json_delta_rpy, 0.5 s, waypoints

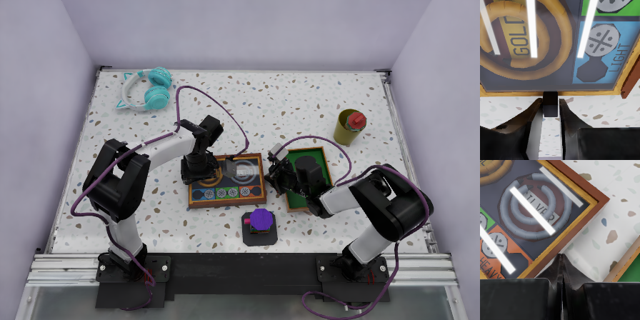R 281 -75 28, 58 68 -45, 75 -66 -2, 0. L 266 168 38, -1 -1 -100, -100 -7 1, 16. Camera -170 24 964, 48 -1 -88, 0 -100 1

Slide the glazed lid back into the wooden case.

{"right": {"position": {"x": -1.4, "y": -3.8, "z": 1.8}, "rotation": {"roll": -0.5, "pitch": -0.4, "yaw": -0.5}}, "left": {"position": {"x": -2.6, "y": 4.8, "z": 0.2}, "rotation": {"roll": 1.0, "pitch": 0.6, "yaw": 0.6}, "grip": 0.42}}
